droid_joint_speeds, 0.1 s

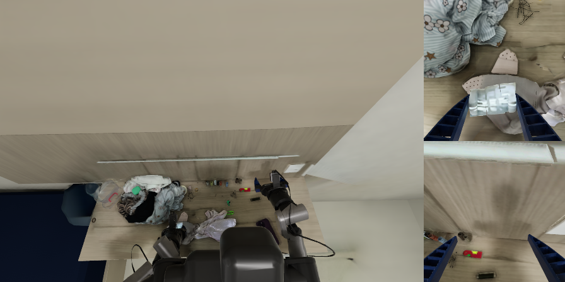R joints -6 -17 -2 -139 164 -81 97, 440 -220 252, 80 11 -59, 13 -99 -1, 102. L joints 23 57 -26 -144 -176 -68 -145, 229 270 83, 48 3 -88, 6 -100 0, 62. Camera 47 58 1360, 50 0 -87, -2 -100 -2

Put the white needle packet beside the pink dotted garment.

[0.00, 0.00, 0.00, 0.00, 0.00, 0.00, 0.00, 0.00, 1.09, -0.35, 0.59, 0.29, -0.15, 0.99, 0.40, 0.45]
